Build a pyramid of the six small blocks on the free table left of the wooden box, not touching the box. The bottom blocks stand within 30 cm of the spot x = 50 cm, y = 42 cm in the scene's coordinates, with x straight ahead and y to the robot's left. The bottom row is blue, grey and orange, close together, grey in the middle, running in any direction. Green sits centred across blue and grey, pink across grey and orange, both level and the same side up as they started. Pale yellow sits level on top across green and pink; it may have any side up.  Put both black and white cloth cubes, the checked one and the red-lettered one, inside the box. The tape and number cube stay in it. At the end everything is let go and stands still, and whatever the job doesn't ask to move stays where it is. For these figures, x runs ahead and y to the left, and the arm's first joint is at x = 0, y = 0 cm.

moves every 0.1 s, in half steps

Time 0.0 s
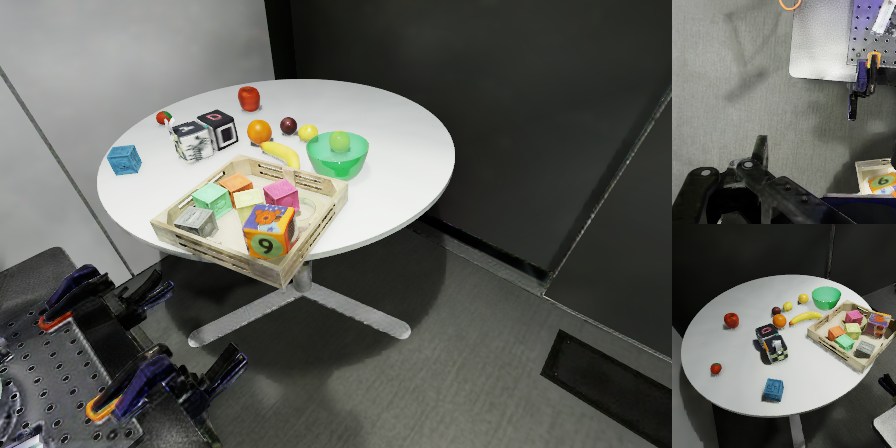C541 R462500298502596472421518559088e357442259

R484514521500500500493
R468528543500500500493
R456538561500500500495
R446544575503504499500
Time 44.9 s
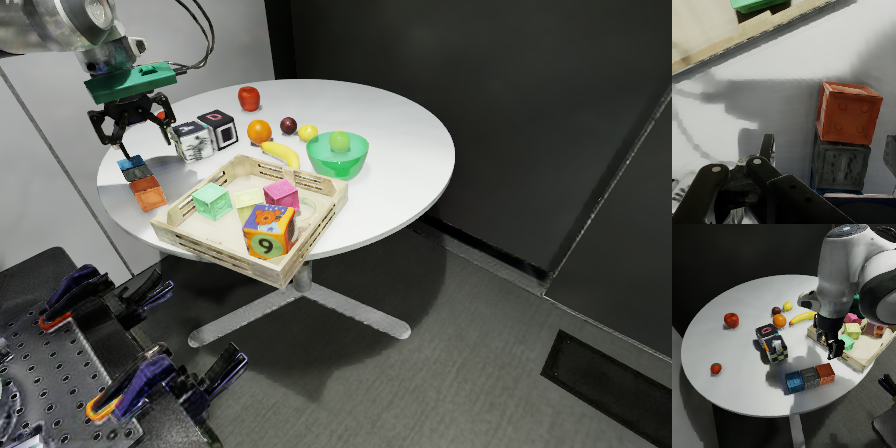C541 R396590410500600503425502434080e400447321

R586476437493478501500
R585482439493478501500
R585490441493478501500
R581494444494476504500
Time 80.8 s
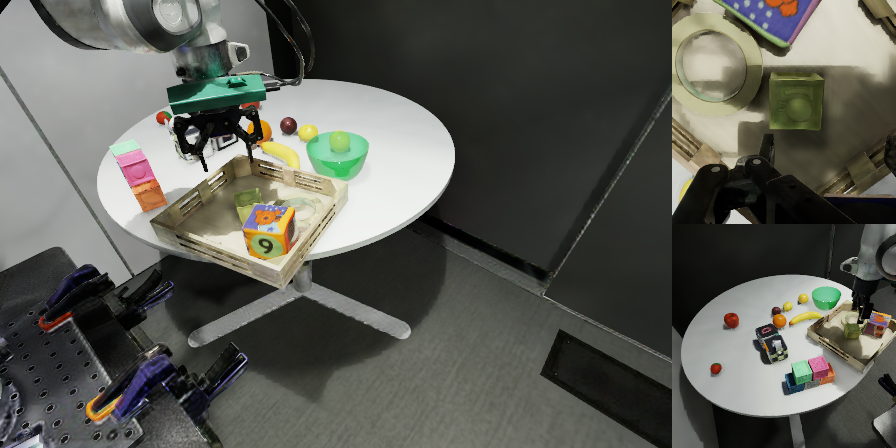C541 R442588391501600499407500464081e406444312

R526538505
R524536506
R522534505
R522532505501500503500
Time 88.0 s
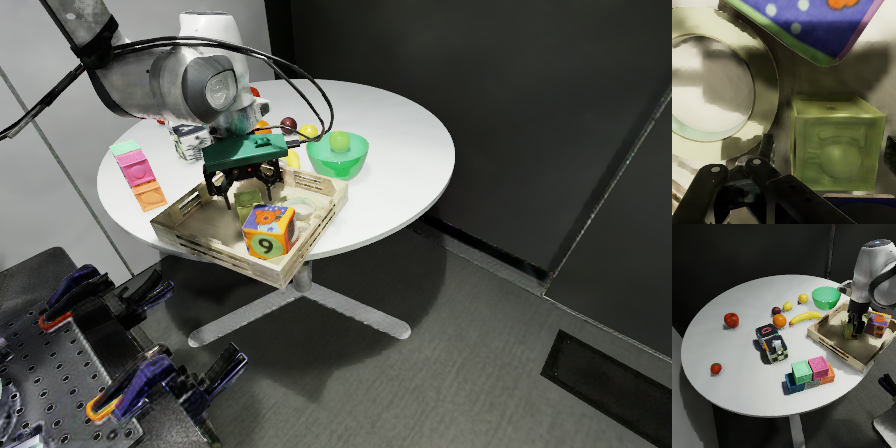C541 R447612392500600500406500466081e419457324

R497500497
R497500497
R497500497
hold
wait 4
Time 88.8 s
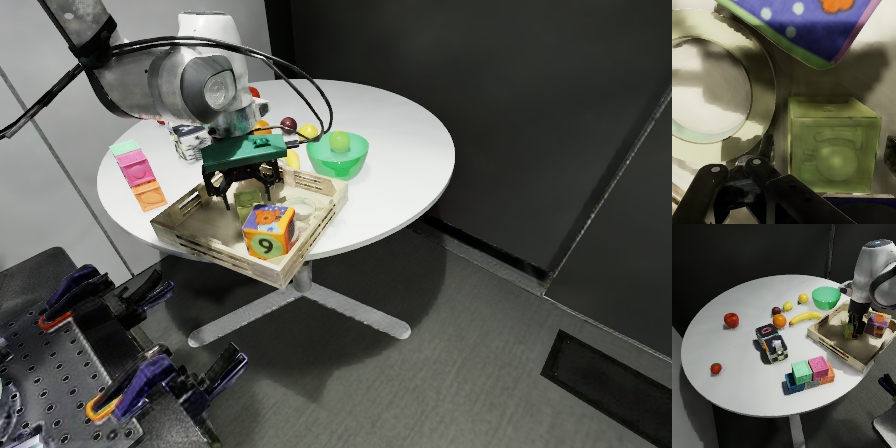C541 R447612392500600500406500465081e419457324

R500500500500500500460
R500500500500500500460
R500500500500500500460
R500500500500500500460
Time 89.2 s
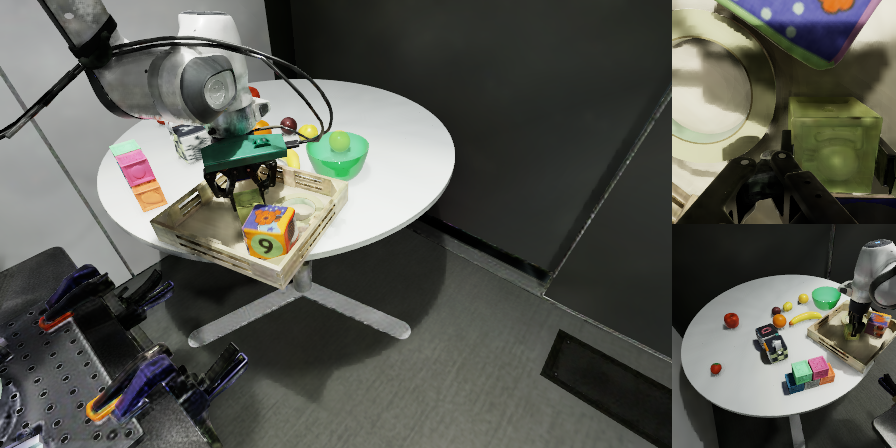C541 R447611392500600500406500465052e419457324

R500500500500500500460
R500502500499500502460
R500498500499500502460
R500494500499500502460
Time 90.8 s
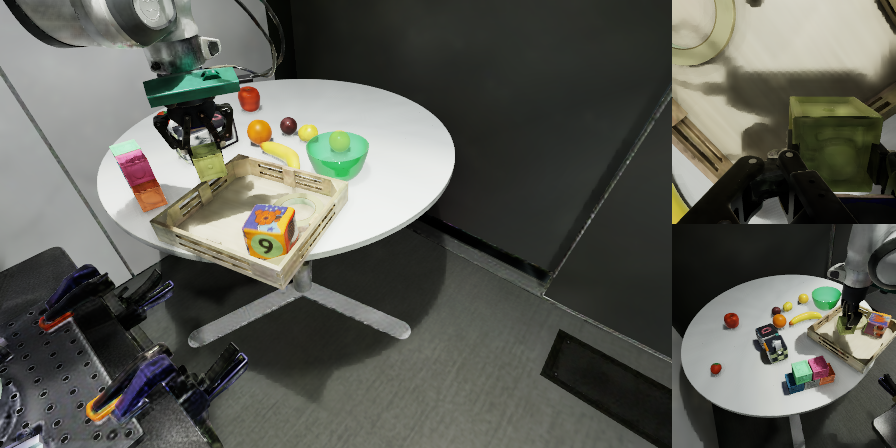C541 R427587399500600500410501456048e403444314

R412458527499488502490
R411460529499488502490
R409464528499490502490
R408466530498492504490
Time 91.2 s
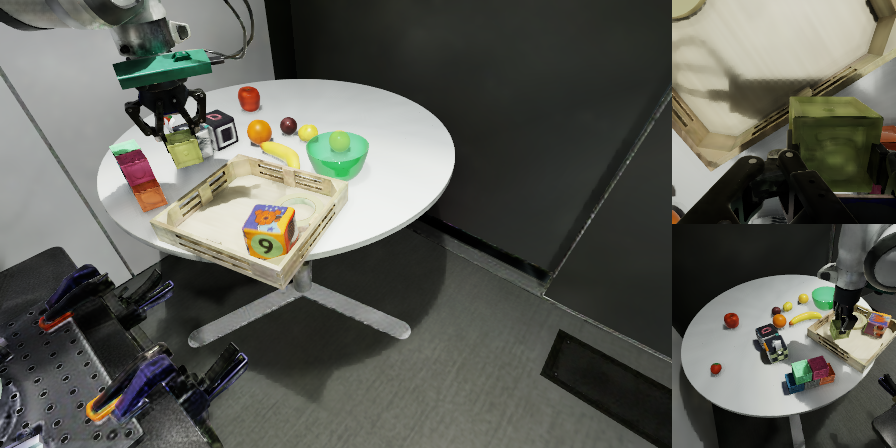C541 R415582403501600500414501449048e397442313

R408468532498494504490
R409470534498494504490
R409472539498494504490
R407472542498496504490
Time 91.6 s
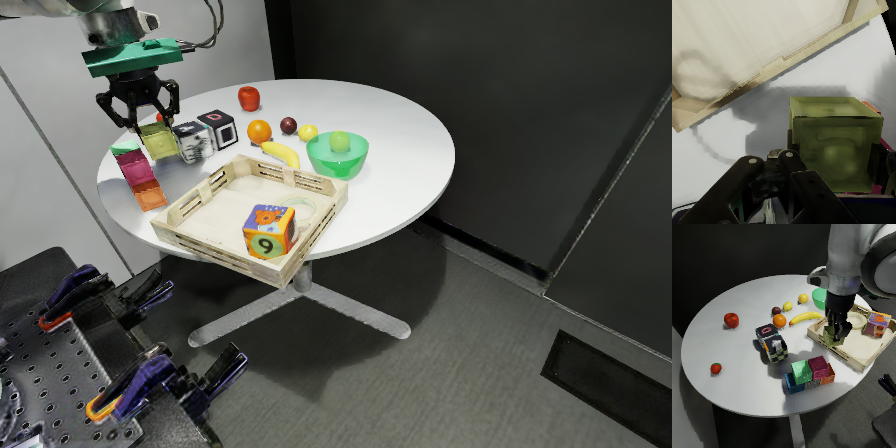C541 R402580407501600500417501444048e393442313

R406476546500496504490
R405478548500494504490
R405486548498494504490
R410494546498494504490
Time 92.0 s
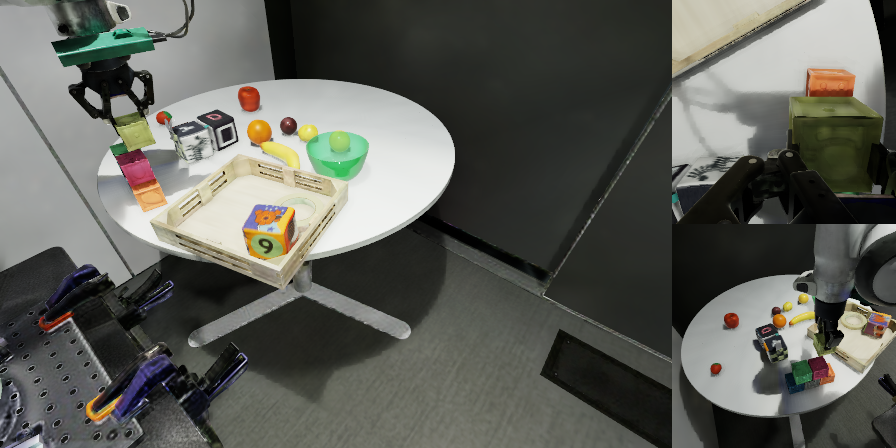C541 R389577411501600501420501440048e391442314

R432500540
R445514537
R457524534497500503490
R461530533
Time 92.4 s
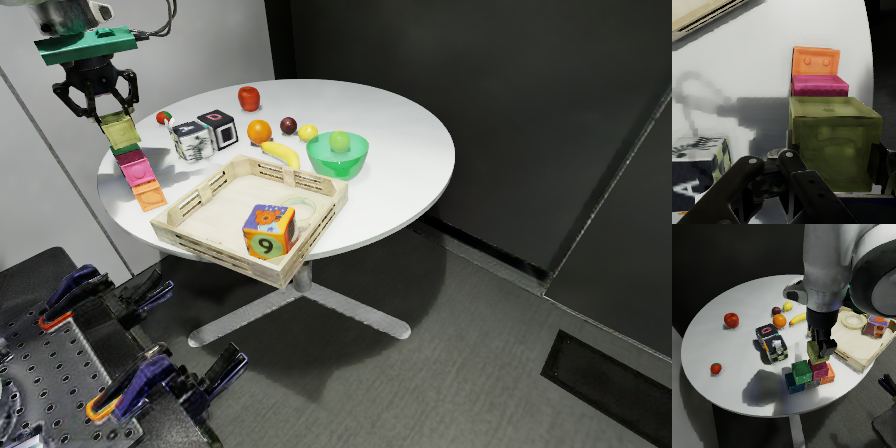C541 R381578413501600501421501438048e390443317

R463528534498500504490
R473522532
R482520531
R489520530
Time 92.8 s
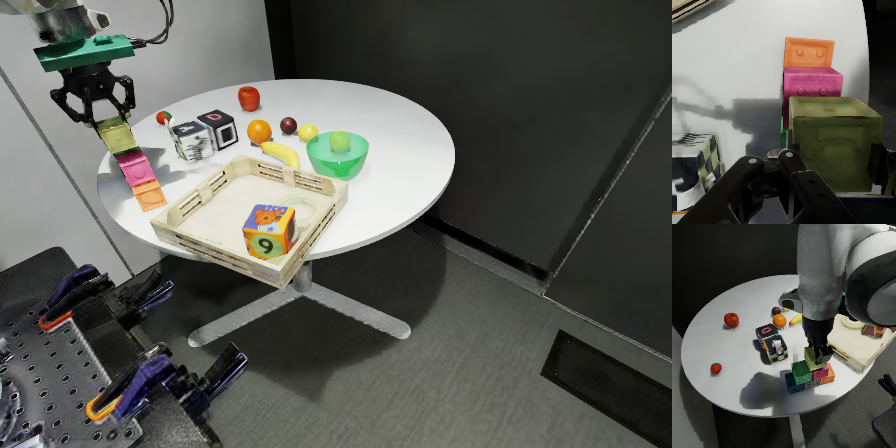C541 R378581414501600499422500437048e391444320

R492524529
R492526527
R492528527
R492526529
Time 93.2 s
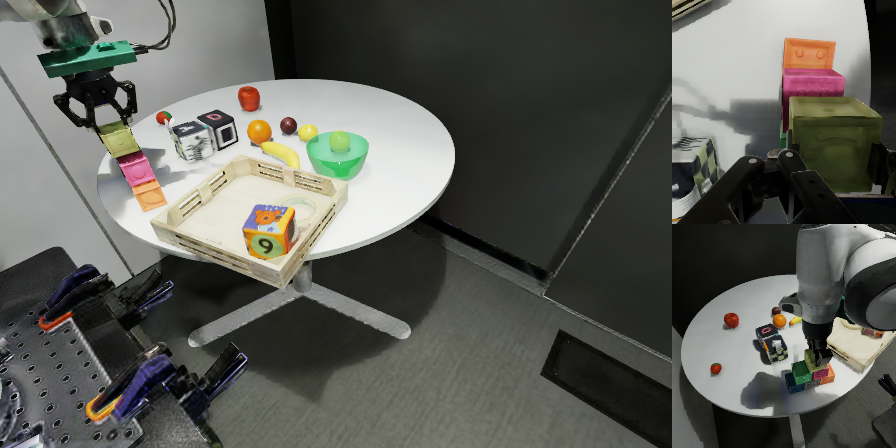C541 R378583414501600499422500437048e392445322

R492520529
R492514529
R492508529
R494506530
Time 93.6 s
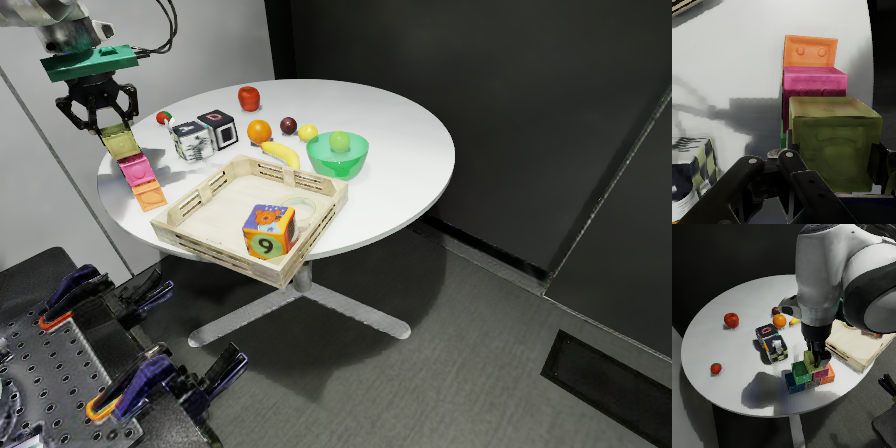C541 R378585415500600499422500438048e393446323

R494506524
R495506515
R499504508
hold
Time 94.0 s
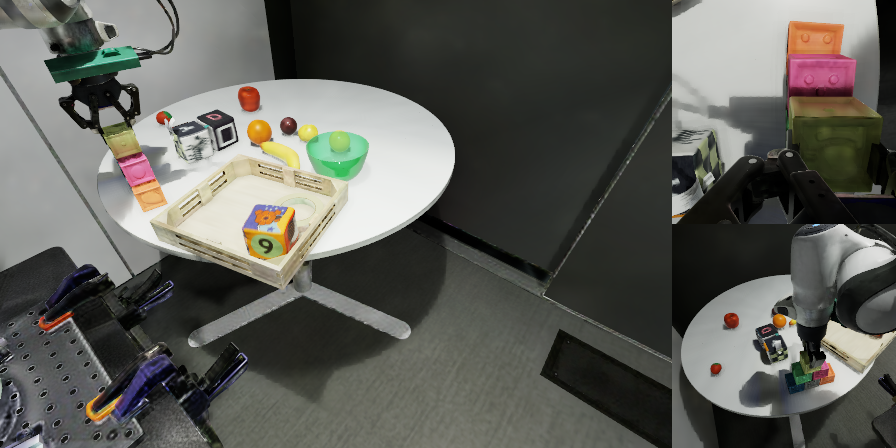C541 R377586417499600500421499439048e393447325

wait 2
R500498496
R500498496
R500498496
R500498496
R502498496
R502498496
R502498496
R502498496
R502498496
R502498496
R502498496
R502498496
R502498496
R502498496
hold
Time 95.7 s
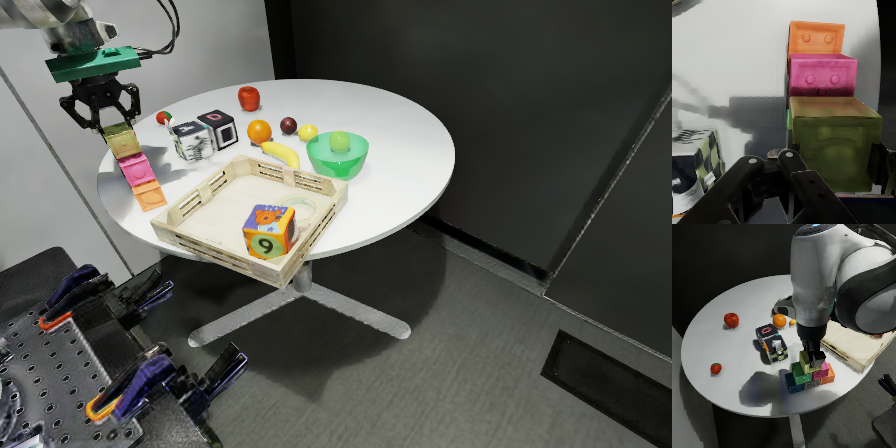C541 R377585417499600500421500438048e393447325

hold
hold
hold
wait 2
R499500502500500500540
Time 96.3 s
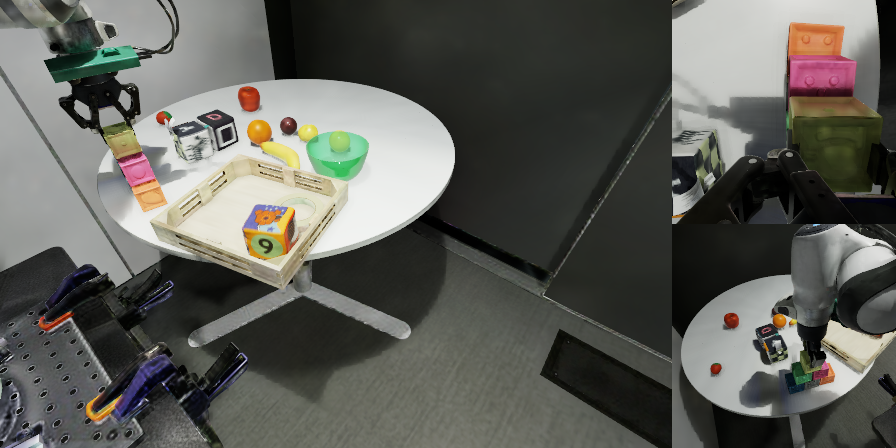C541 R377585417500600500421500438048e393447325

R499502502500500500540
R499498502500500500540
R499494502500500500531
R499468502500500500521
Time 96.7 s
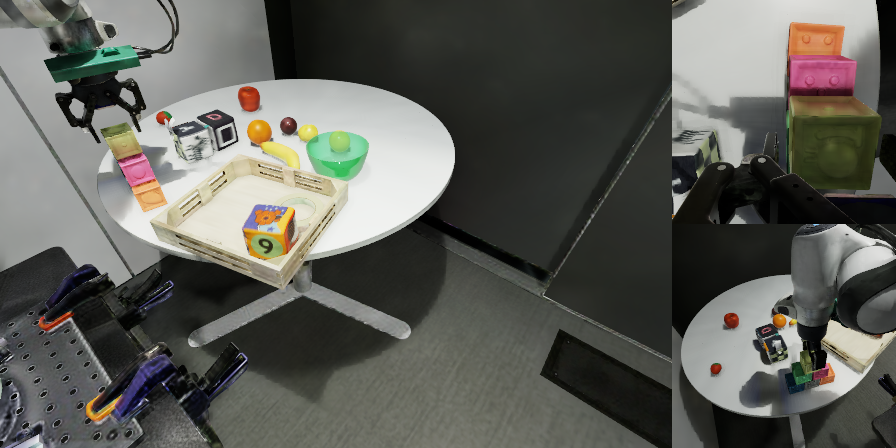C541 R377585417500600500421500438081e393447324

R500444500500500500512
R498420499
R497404492
R501406503495506502500
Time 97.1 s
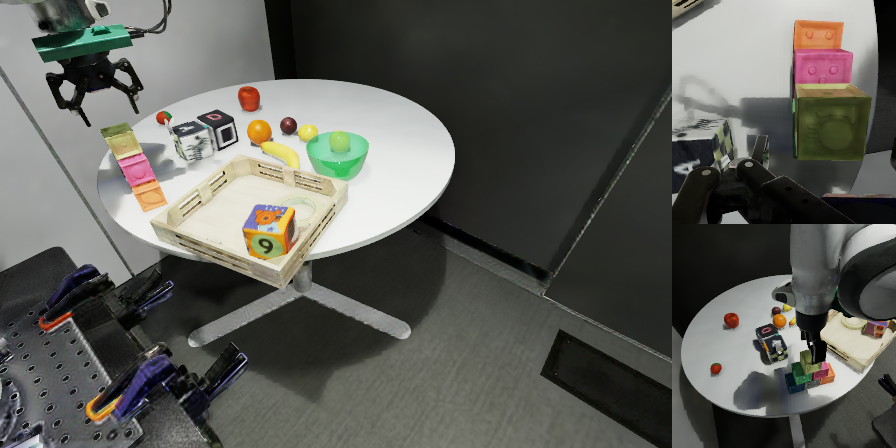C541 R378575419501600502420502440088e390444319

R507416514494514504500
R512444533493528506500
R514470548495540507500
R516496557494550508500
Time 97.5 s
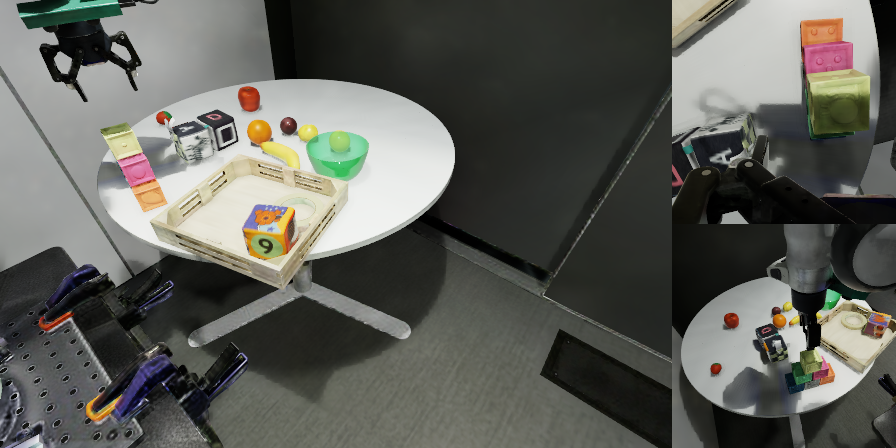C541 R381566422503600503412504452088e388442316

R518514564494554508500
R518526569492556508500
R516534573492556508500
R516538573491556505500
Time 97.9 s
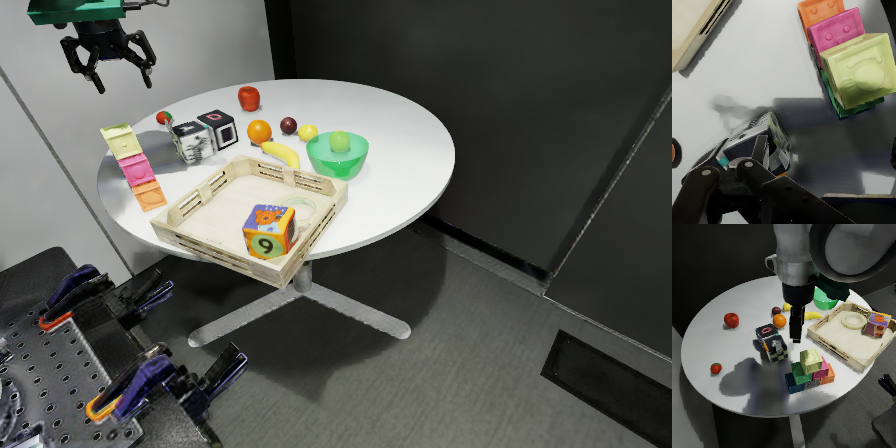C541 R385567430501600503402501478088e392445322

R516538573491556505500
R517540571492554503500
R517542571492554503500
R518546569493556501500
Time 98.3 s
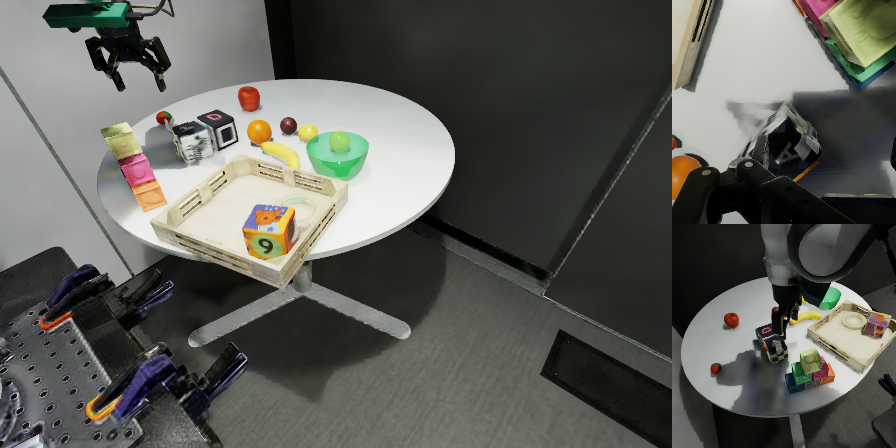C541 R388570439500600503400500507088e394451330

R519548567493556501500
R520552565493556501500
R520554563492556503500
R521556562492556503500
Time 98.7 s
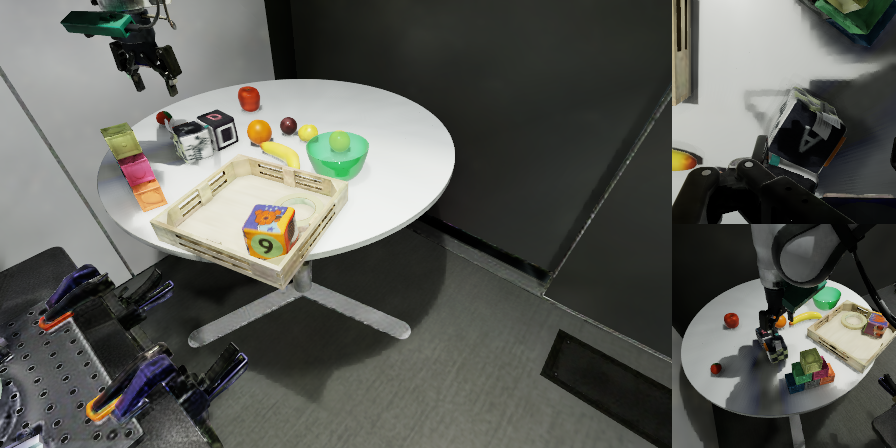C541 R391575448500600504406499535088e395457337

R519560561492556503500
R515562555490552502500
R510560548490548502500
R505554539492540503500
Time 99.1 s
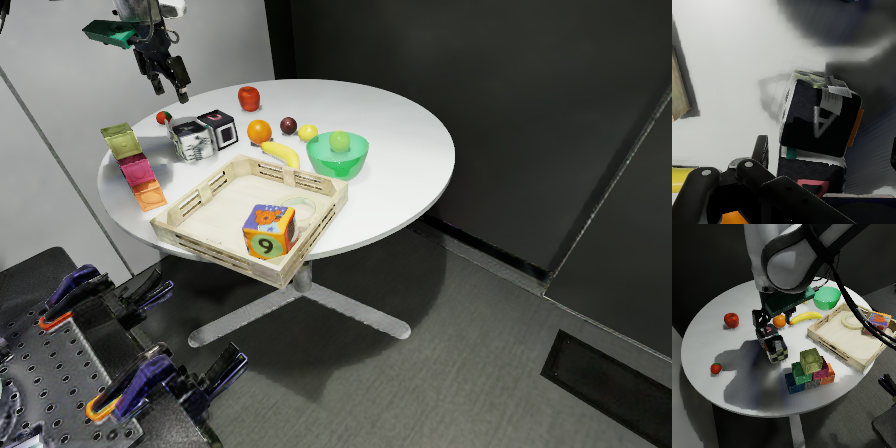C541 R395581455501600504418498557088e396463343

R502550531492532503500
R499544522492524503500
R497542516492520503500
R497540512492518503500
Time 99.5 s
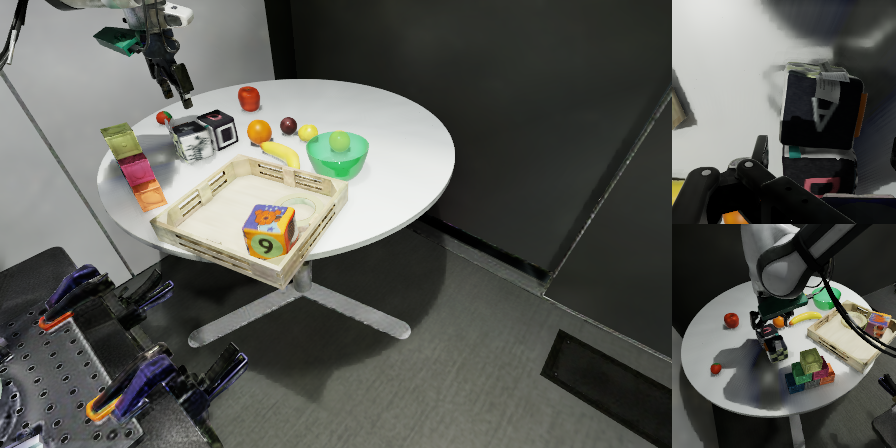C541 R396585458501600504426498567088e396467346

R495538511492516503500
R493538510492514503500
R494538508494512504500
R493532506494510504500
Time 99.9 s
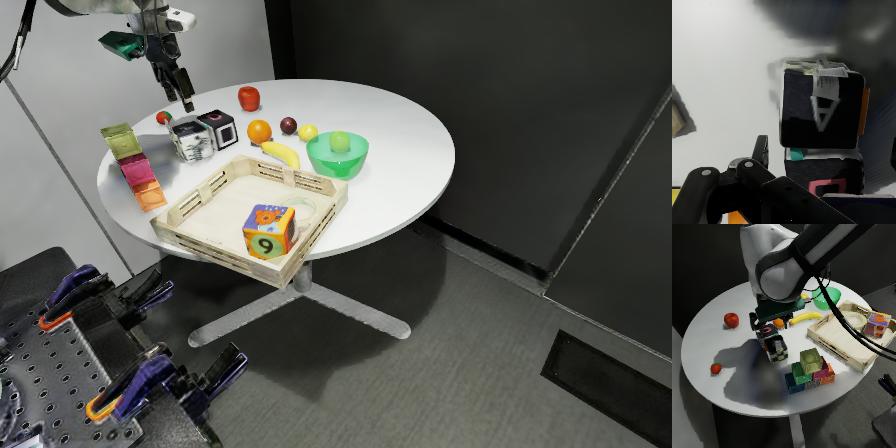C541 R397587459502600503430499571088e396469348

R493528506494506504500
R491524505494504504500
R491522505494504504500
R490522502494504504500
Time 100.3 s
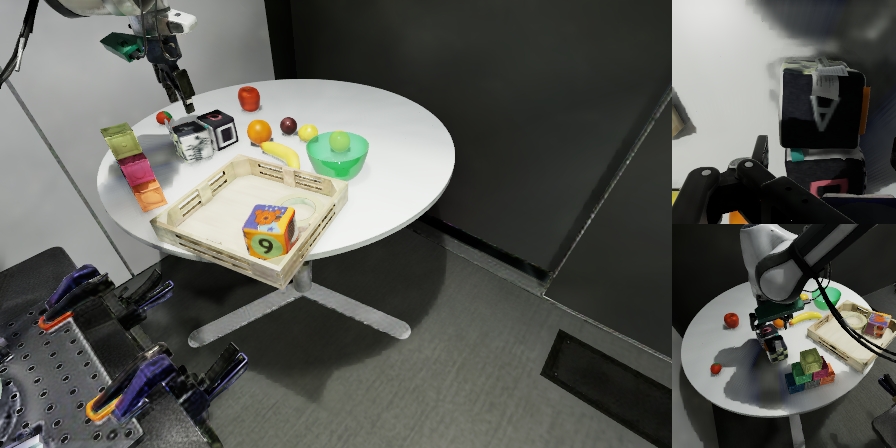C541 R397588459501600503431499572088e396470349

R490522502494504504500
R493520501494502504500
R496514500
R499506502
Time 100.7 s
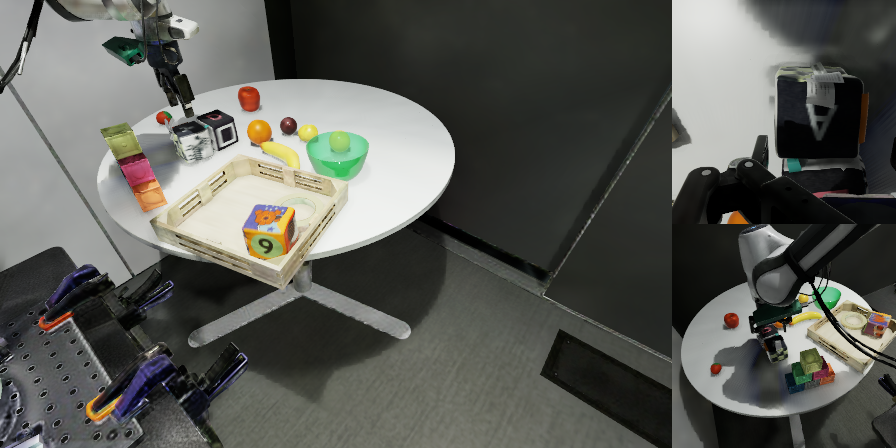C541 R396591459500600501432499573088e395472350

hold
R503496499
R501496498
R500498496
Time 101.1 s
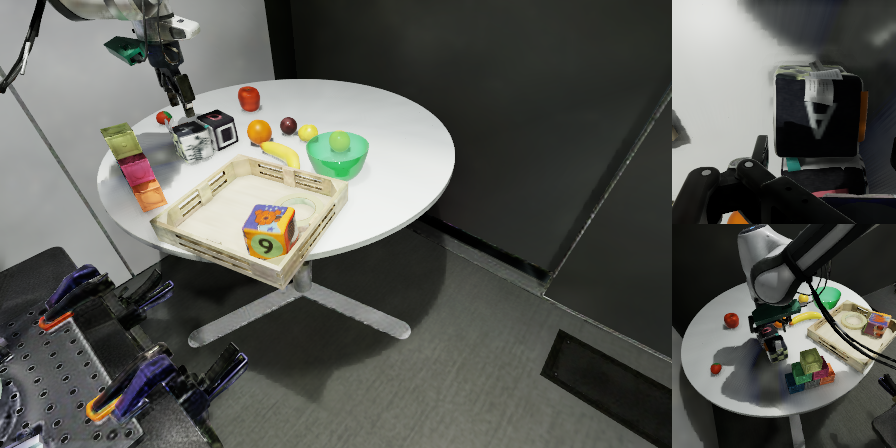C541 R396591460500600500432500573088e395473351

R500498496
R500498496
R500498496
R500498496
R500498496
R500498496
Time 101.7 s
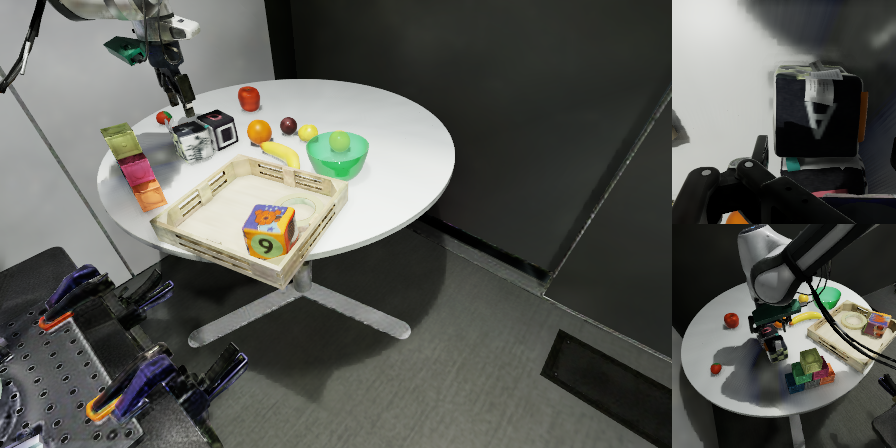C541 R396591460500600500432499573088e395473351

R500498496
R500498496
R500498496
R500498496
R500498496
R500498496
R500498496
hold
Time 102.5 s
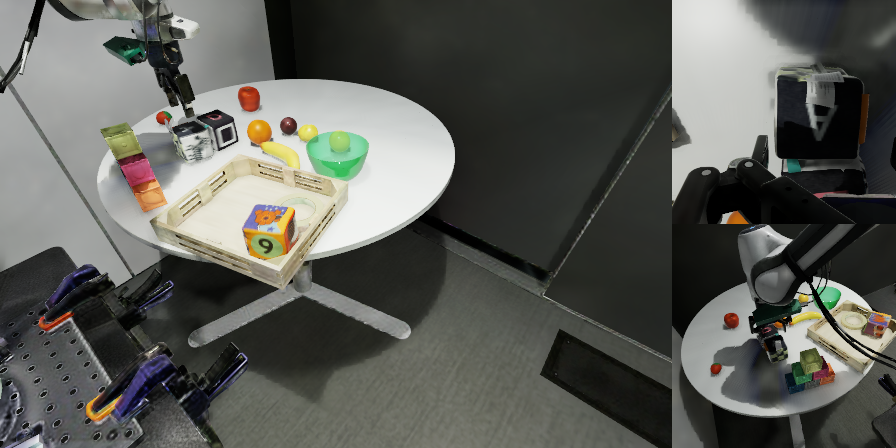C541 R396591459500600500431500573088e395473350

hold
hold
hold
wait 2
R502526505
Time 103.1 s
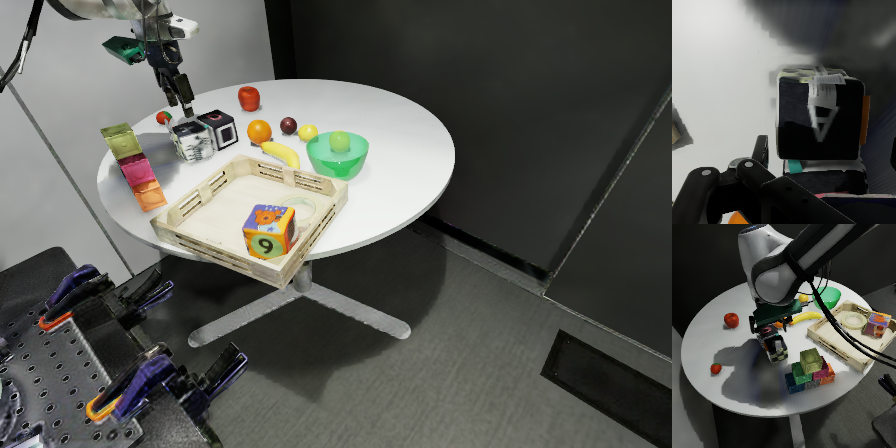C541 R396591459500600500431500573088e395473350

R502550505
R500568509502498501500
R500578515
R498574519
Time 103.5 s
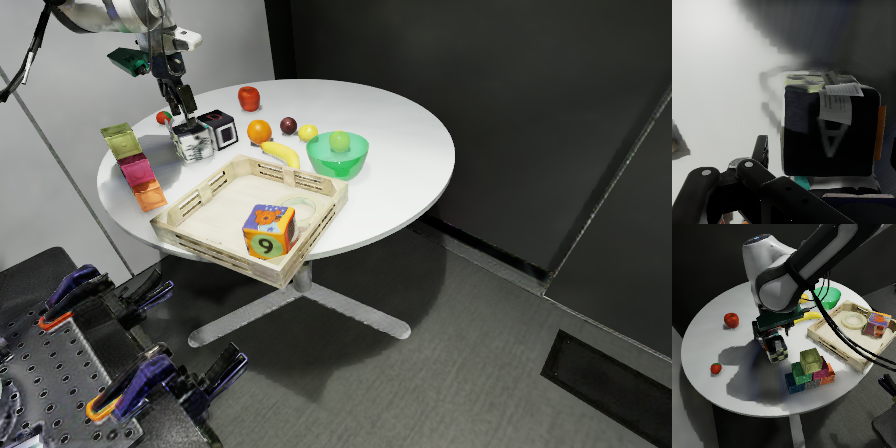C541 R396597457499600499431500573088e396475351

R499564517
R498552519
R500542520
R501536518
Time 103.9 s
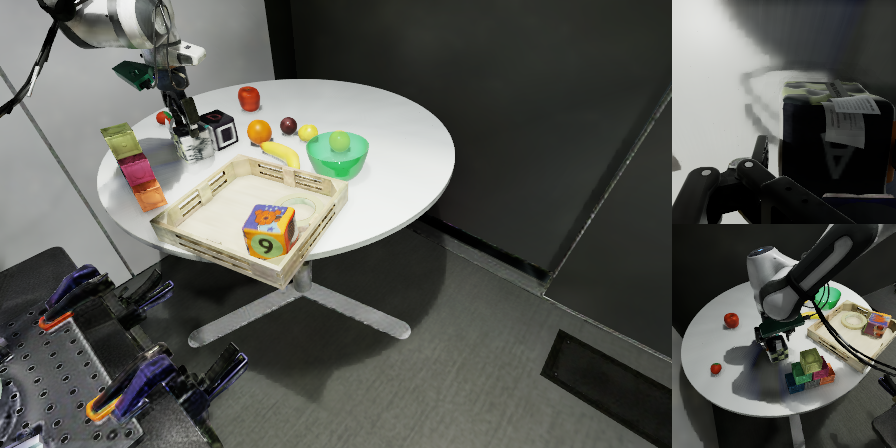C541 R396603457498600499432499573088e396478353

R501536518
R499536517
R499534517503496497500
R499532517503496497500
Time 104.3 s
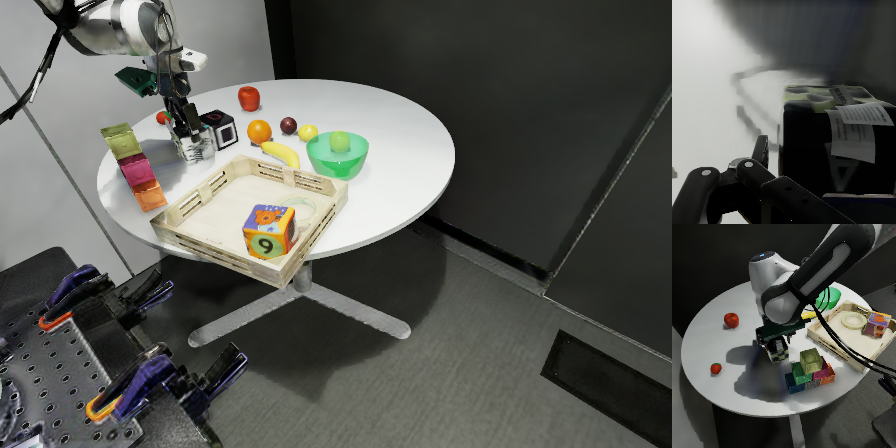C541 R396606456498600499432499573088e396479354

R500526520502496494500
R500520520502496494500
R499516522504496495500
R501514522504496495500
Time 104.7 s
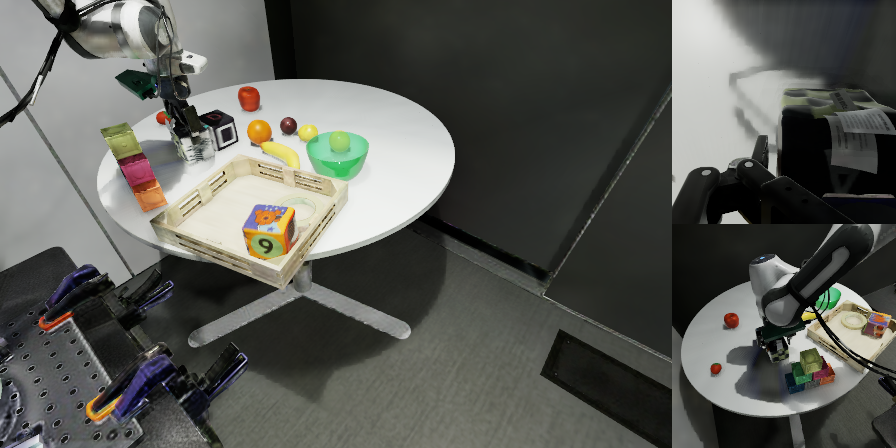C541 R395608456498600499431499573088e396480354

R502514520
R502514520
R501514518
R502512516
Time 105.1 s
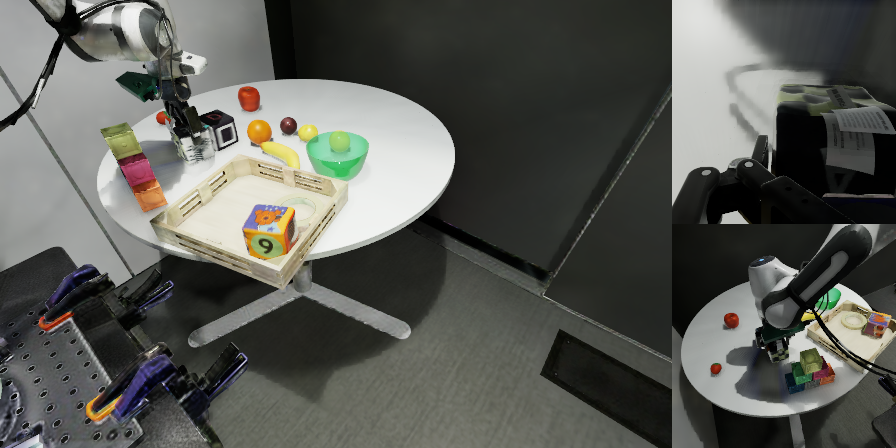C541 R395609457499600500430499571088e396481355

R502508512
R503502508
R503498503
hold
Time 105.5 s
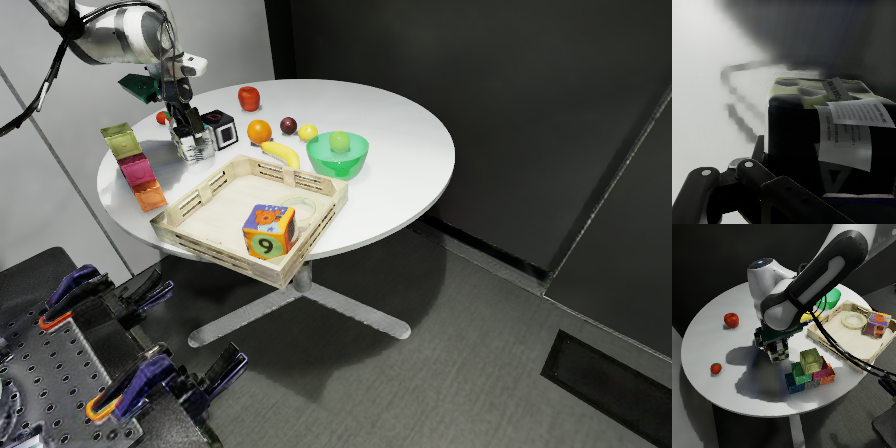C541 R396610459500600501430499571088e396483356

R499496497
R498498495
R498498495
R498498495
R498498495
R498498495
R498498495
R498498495
R500498496
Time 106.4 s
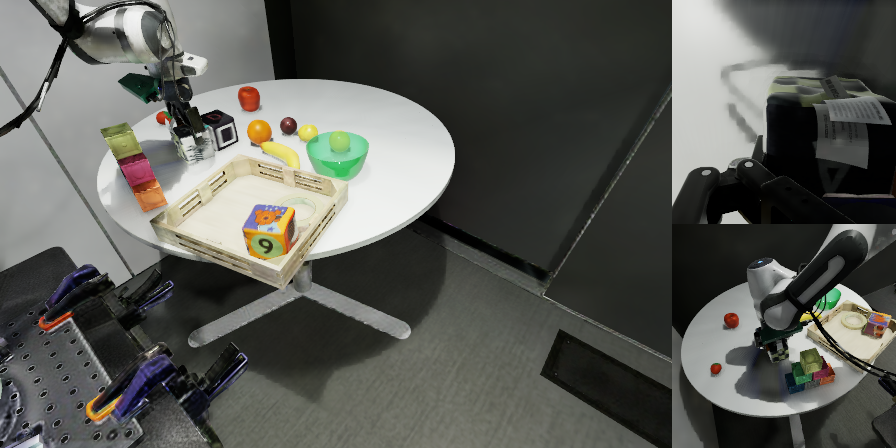C541 R396610459500600501430499571088e396483356

R500498496
R500498496
R500498496
R500498496
R500498496497500501460
R500498496497500501460
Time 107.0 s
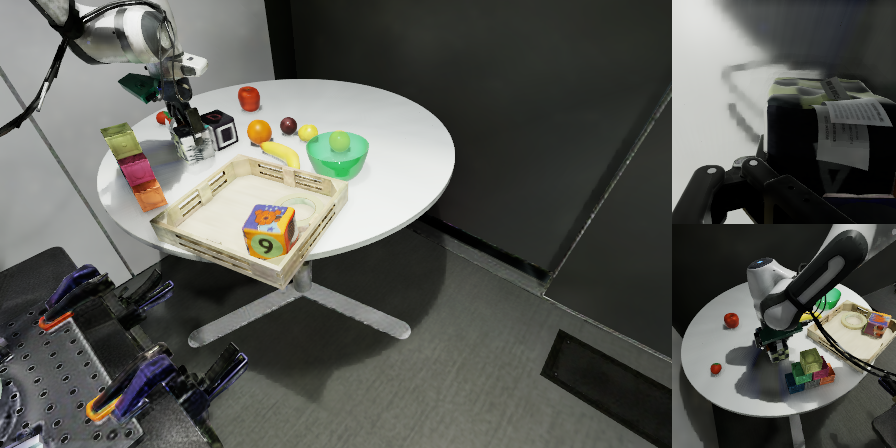C541 R396610459500600501430500572080e396483356

R500498496499500502460
R501496498500500500460
R501494498500500500460
R501492498500500500460
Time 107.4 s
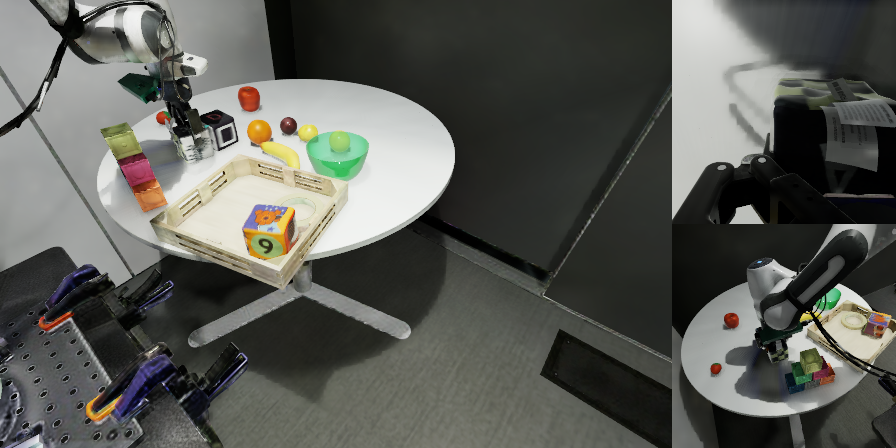C541 R396610459500600500430500572076e396482355

R505470489
R508448482
R516432463500496500490
R523424447499492502490
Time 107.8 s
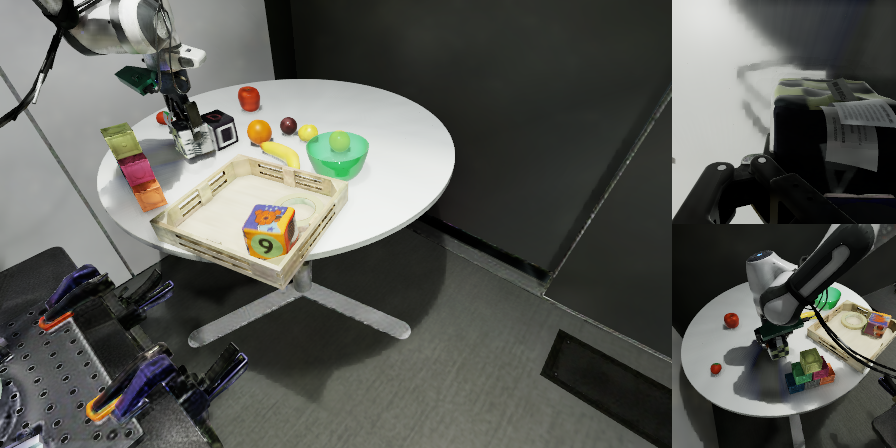C541 R397604458501600500430500571076e396478353

R529428430499490502490
R531436420500486504490
R532446411500484504490
R530452411502484505490
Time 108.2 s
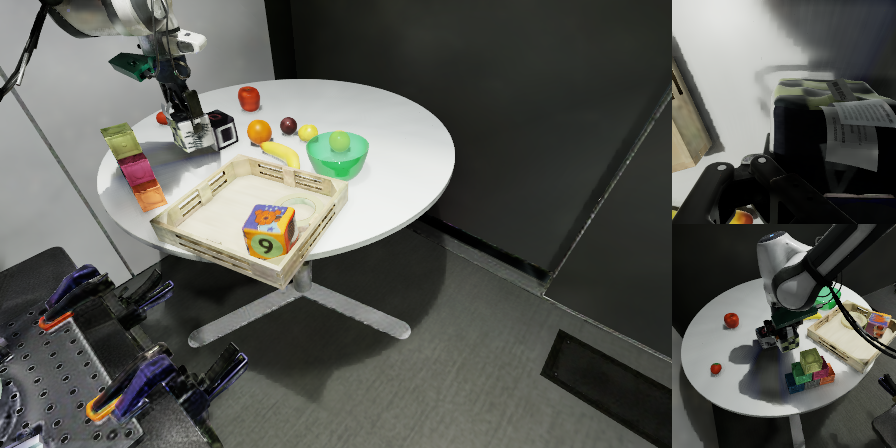C541 R403595448502600498428503569076e397467346

R529456412502484505490
R527460414504484506490
R526464415506484507490
R527466418508484508490
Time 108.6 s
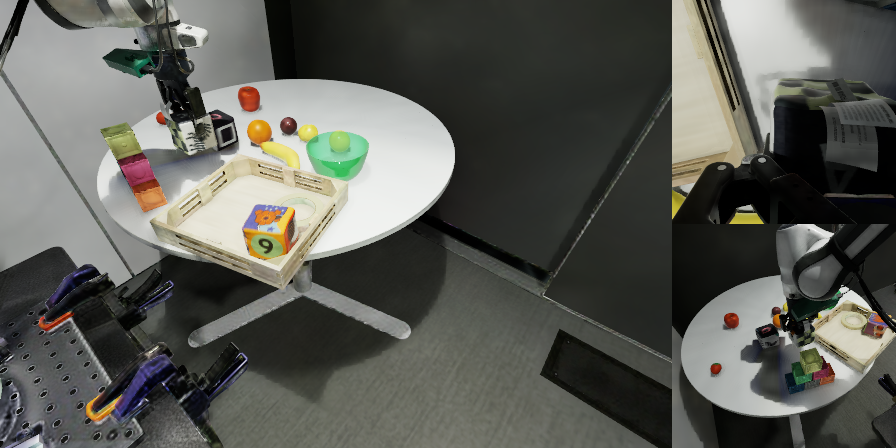C541 R409590435502600497424504565076e399458337

R527468418508484506490
R529470419508484506490
R528474421508484506490
R528474421508484506490
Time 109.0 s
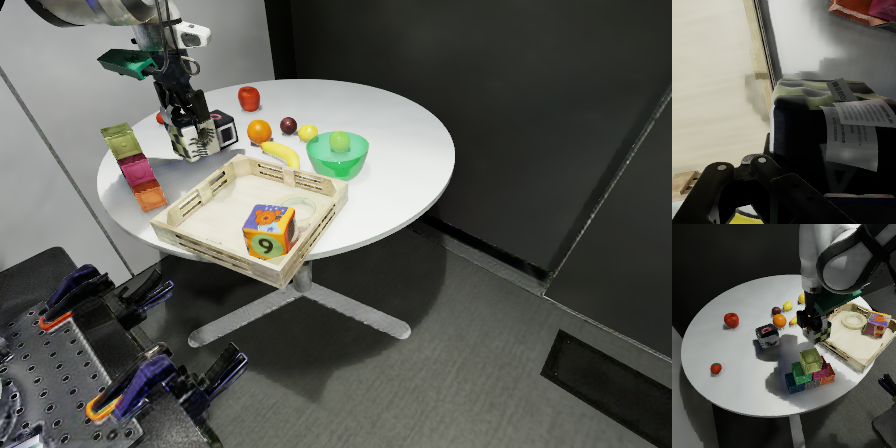C541 R415587422502600496420504560076e399451329

R530478421508484506490
R531480424509484504490
R531482424509484504490
R530486426509486504490
